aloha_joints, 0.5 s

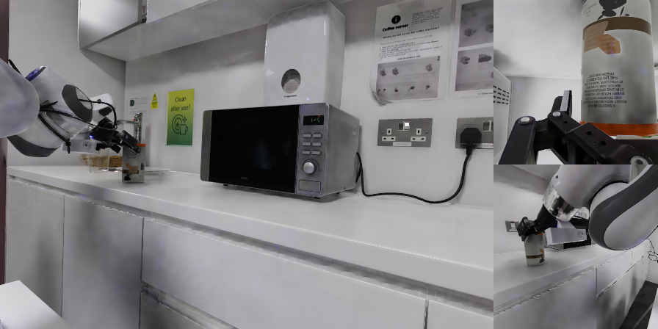R joints -49 -43 94 -144 5 193 48, 484 406 104, 85 18 -50, -21 98 0, 88. Camera -45 -454 115, 81 58 -4, 58 -81 5
[-0.850, -0.753, 1.643, -2.517, 0.092, 3.377, 0.844, 1.00]

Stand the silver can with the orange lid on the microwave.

[-0.973, -0.765, 1.732, -2.458, 0.081, 3.407, 0.854, 1.00]
